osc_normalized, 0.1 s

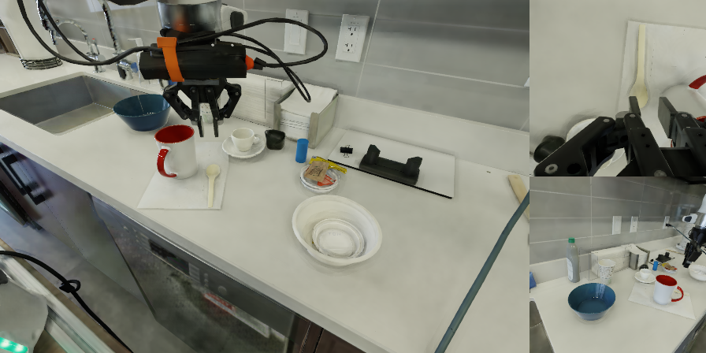R 408 -103 162, 9 7 -99, -59 81 0, 25. Camera 70 -431 411, 67 40 -62, 51 -86 1

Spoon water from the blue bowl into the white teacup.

[0.000, 0.000, 0.000, 0.000, 0.000, 0.000, 0.43]
